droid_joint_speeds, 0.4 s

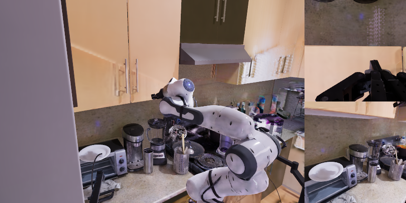R joints -10 -50 7 -140 8 158 -4, 480 -13 634, 92 -7 -39, 8 100 1, 0. Camera -437 655 926, 79 -56 -27, -58 -82 0

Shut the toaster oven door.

[-0.01, 0.18, 0.17, -0.05, -0.28, -0.05, 0.31, 1.00]
